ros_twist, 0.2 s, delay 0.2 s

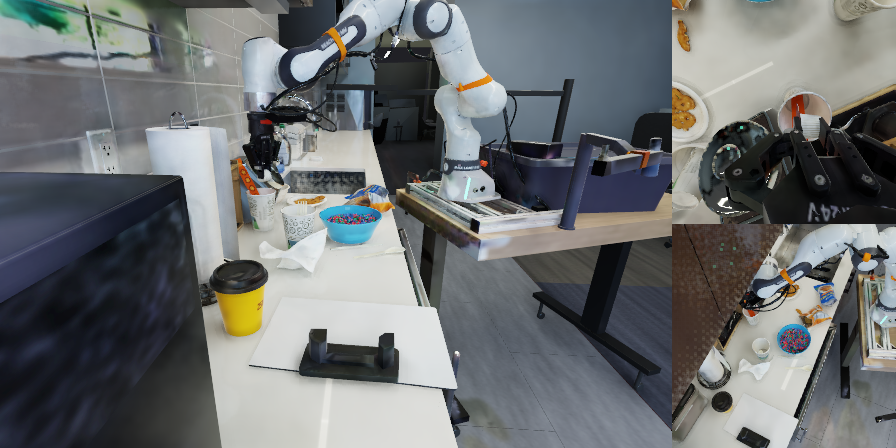R 691 91 167, 0 1 -100, 70 72 1, 26. Camera 750 1113 380, -24 -91 -34, -97 25 1

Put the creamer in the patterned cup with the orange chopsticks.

twist: {linear: {x: 0.002, y: -0.002, z: -0.002}, angular: {x: 0.00, y: 0.00, z: 0.00}}
gripper: {position: 0.000}
